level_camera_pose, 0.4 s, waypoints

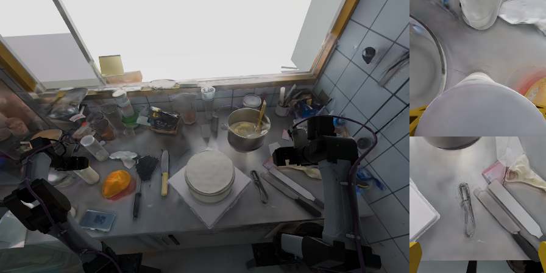R 309 566 364, -4 88 47, 100 1 5, 93. L -659 732 452, -1 91 42, 100 -2 7, 65. Camera 880, -3 76 65, 100 3 0
R577642341496588547600501505093 L335683363499591542600498507065

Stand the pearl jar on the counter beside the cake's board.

R577641341 L336662362497590543600500506025
